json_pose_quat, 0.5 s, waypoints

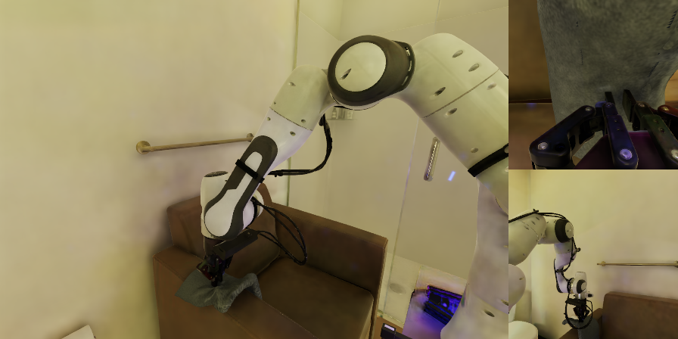R 596 157 -46, 0 0 -100, -3 100 0, 17. Camera 125 533 440, 64 -74 -21, -75 -66 3
{"arm": {"position": [0.596, 0.157, -0.046], "rotation": [0.002, -0.016, 1.000, -0.001], "gripper": 0.017}}

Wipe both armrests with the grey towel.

{"arm": {"position": [0.667, 0.159, -0.043], "rotation": [0.002, -0.012, 1.000, 0.002], "gripper": 0.000}}
